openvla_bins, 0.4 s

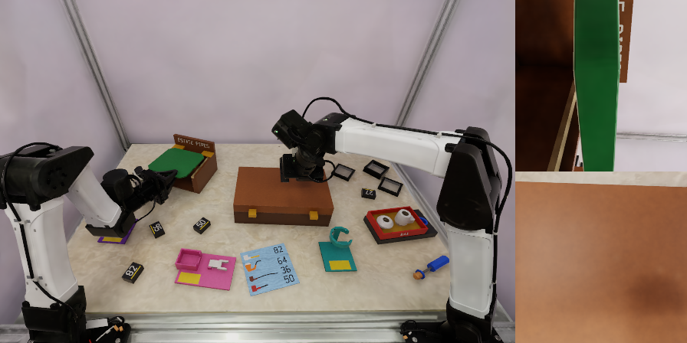R 112 14 727, -3 33 94, 100 -2 4, 57. L -265 8 800, 53 -48 70, 4 -81 -59, 5. Camera 638, 1 -76 -65

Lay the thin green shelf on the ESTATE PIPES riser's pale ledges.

143 160 104 122 132 129 146 128 128 128 128 128 128 0
